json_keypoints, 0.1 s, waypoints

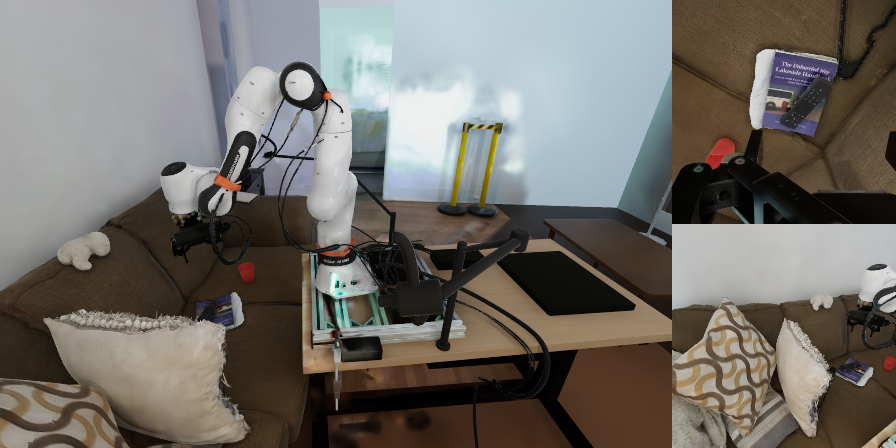R 453 -41 417, 2 -23 -97, 89 45 -9, 89. Camera 77 950 992, -8 -90 -43, -100 9 0
{"arm": {"points": [450.8, -13.0, 534.1, 404.7, -64.9, 422.2, 501.3, -16.3, 412.5]}}

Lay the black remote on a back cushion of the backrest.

{"arm": {"points": [479.4, -29.3, 479.7, 428.8, -83.5, 370.8, 530.5, -47.1, 359.6]}}
